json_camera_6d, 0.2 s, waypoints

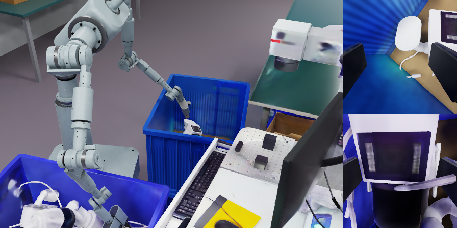R -205 600 1781, 42 70 57, -29 70 -65, 88. L 94 -14 2614, 18 47 87, 38 78 -50, 75. Camera 1666, 0 -83 -56
{"right": {"position": [-0.205, 0.600, 1.781], "rotation": [0.860, -0.107, -0.499, -0.290, 0.701, -0.651], "gripper": 0.088}, "left": {"position": [0.094, -0.014, 2.614], "rotation": [0.906, -0.422, 0.039, 0.384, 0.777, -0.500], "gripper": 0.075}}

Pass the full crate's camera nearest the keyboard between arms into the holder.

{"right": {"position": [-0.200, 0.598, 1.786], "rotation": [0.862, -0.112, -0.495, -0.288, 0.695, -0.659], "gripper": 0.088}, "left": {"position": [0.089, -0.049, 2.582], "rotation": [0.904, -0.426, 0.042, 0.389, 0.774, -0.499], "gripper": 0.075}}
